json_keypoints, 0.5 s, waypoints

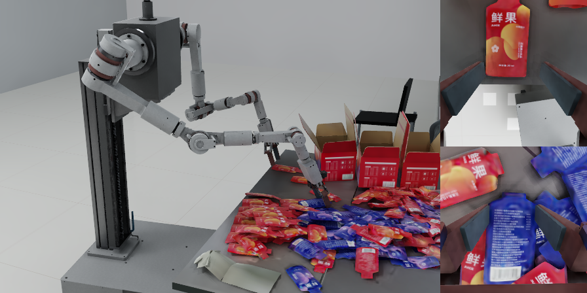R 756 -50 19, 39 18 -90, 51 -86 5, 59. L 525 276 34, 33 -8 -94, -14 -99 3, 72. Base. Camera 785 -1808 868, -23 91 -34, 97 24 0
{"right": {"points": [708.8, -70.9, 127.7, 735.5, -16.1, 17.1, 775.8, -83.4, 21.4]}, "left": {"points": [485.5, 285.7, 146.9, 518.2, 231.1, 35.3, 531.1, 321.9, 32.4]}, "base": [0.0, 0.0, 0.000]}

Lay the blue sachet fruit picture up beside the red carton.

{"right": {"points": [700.9, -104.2, 184.5, 721.8, -16.1, 99.6, 749.2, -68.1, 76.0]}, "left": {"points": [499.5, 224.4, 187.1, 534.6, 121.4, 117.0, 538.5, 203.0, 65.6]}, "base": [0.0, 0.0, 0.001]}
